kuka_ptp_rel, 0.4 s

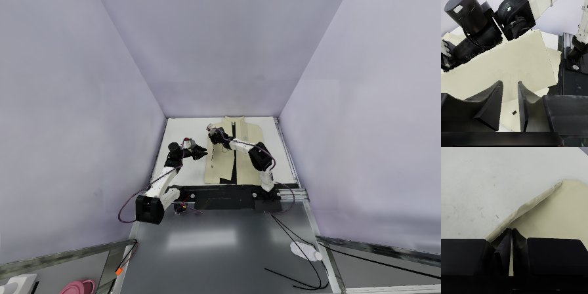R joints 41 120 86 5 -7 -5, 424 95 119, 57 67 -48, 77 -64 1, 0. L joints -9 55 32 18 62 0, 239 115 249, 31 -95 -5, -94 -32 9, 22. Camera -153 16 959, 51 0 -86, -1 -100 -1

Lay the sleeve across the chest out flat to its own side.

R: PTP_REL {A1 1.90, A2 4.23, A3 6.86, A4 -2.30, A5 1.66, A6 0.77}
L: PTP_REL {A1 5.14, A2 -12.43, A3 7.37, A4 -28.73, A5 -13.62, A6 7.14}
L: GRIP(21.8)
